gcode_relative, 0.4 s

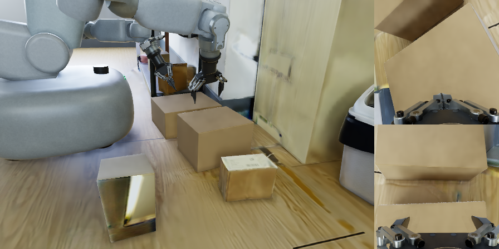R 473 -266 201, 11 33 -94, 98 12 15, 97. L 412 -8 171, 45 -34 -83, -82 21 -53, 0. Camera 159 -1120 507, 25 88 -41, 96 -27 1

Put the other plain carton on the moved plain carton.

T1 G91 G1 X7.5 Y-44.1 Z3.6 A-0.2 B0.4 C-0.5 S96.6
T2 G91 G1 X13.4 Y-42.8 Z3.8 A-2.3 B-0.4 C-3.7 S0.0
